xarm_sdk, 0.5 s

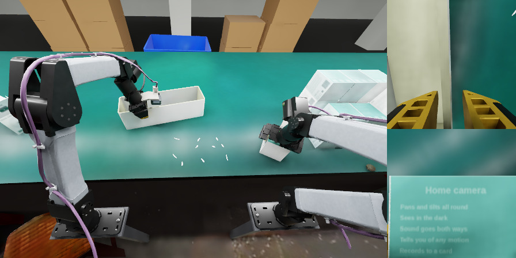R 261 -373 58, 41 -24 -88, -51 -86 0, 93. L 408 192 81, 5 -24 -97, -97 -23 0, 23. Camera -83 -2 546, 65 -4 -76, -3 -100 2
right.set_servo_cartesian([260.7, -373.4, 57.8, -179.8, -28.1, -30.8])
right.set_gripper_position(850)
left.set_servo_cartesian([408.2, 191.8, 81.2, 179.7, -14.0, -76.9])
left.set_gripper_position(214)

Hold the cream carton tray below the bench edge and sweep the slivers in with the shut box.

right.set_gripper_position(414)
left.set_servo_cartesian([408.3, 191.8, 83.8, 179.7, -13.9, -76.8])
left.set_gripper_position(1)
